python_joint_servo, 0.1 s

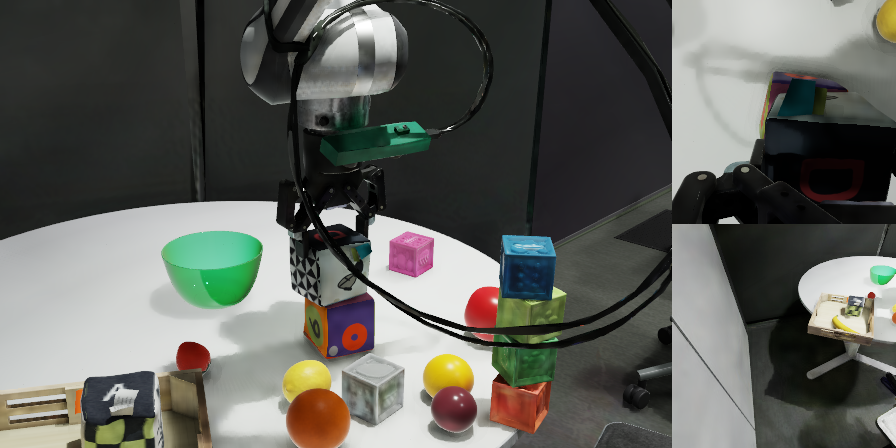R joints -21 41 -15 -93 14 132 -14, 573 -378 143, -2 2 -100, 47 88 1, 88. Camera 56 496 568, 47 -81 -36, -86 -51 0
arm.servo_j([-0.369, 0.716, -0.255, -1.619, 0.243, 2.299, -0.237])
arm.gripper.move(0.088)

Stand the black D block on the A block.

arm.servo_j([-0.368, 0.748, -0.255, -1.592, 0.250, 2.327, -0.219])
